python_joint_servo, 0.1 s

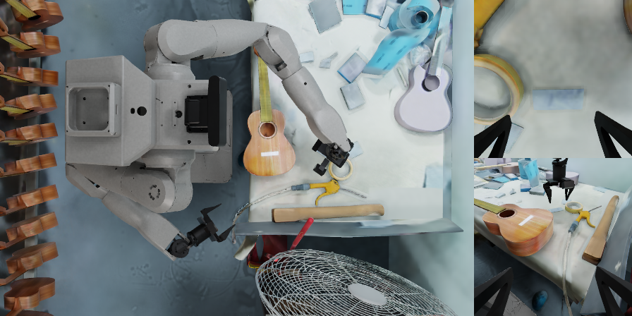R joints 55 12 -45 132 -10 3 73, 160 -334 198, 79 52 -33, 56 -83 2, 89. L joints 50 14 -73 -71 -30 19 80, 565 -99 62, -6 -8 -100, -82 58 0, 89. Camera 185 -120 1992, 1 0 -100, 100 0 1
right.servo_j([0.954, 0.205, -0.782, 2.304, -0.182, 0.048, 1.282])
right.gripper.move(0.089)
left.servo_j([0.876, 0.237, -1.282, -1.248, -0.528, 0.332, 1.403])
left.gripper.move(0.089)

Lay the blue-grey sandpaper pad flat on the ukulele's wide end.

left.servo_j([0.871, 0.244, -1.316, -1.246, -0.578, 0.365, 1.384])
